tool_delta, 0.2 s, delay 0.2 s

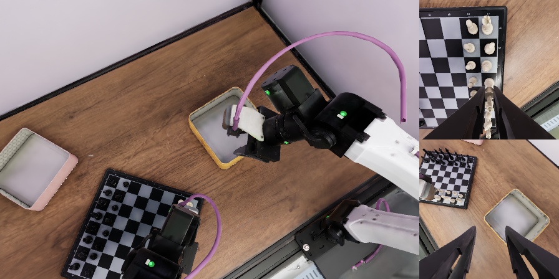R 77 564 202, -56 82 8, 14 0 99, 47. L -68 692 -13, 4 99 16, 96 1 -29, 12. Camera 750, 1 94 34, 100 -2 0

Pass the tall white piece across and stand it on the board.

R500500500500500500501 L500500500500500500514
